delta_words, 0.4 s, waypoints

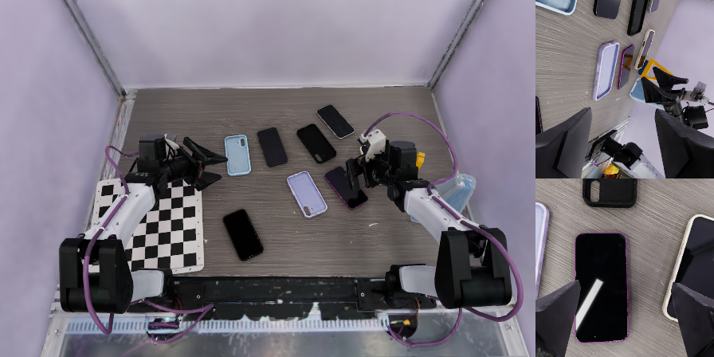R 252 862 503, -39 58 72, 87 -2 49, 88. L -150 789 475, 63 52 57, 35 -85 39, 60. Camera 953, -2 87 48, 100 2 0

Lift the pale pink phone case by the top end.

R right 71 down 14 away 76 tipnear 25 cw 15 tipright 8 open 1 L right 0 open 1
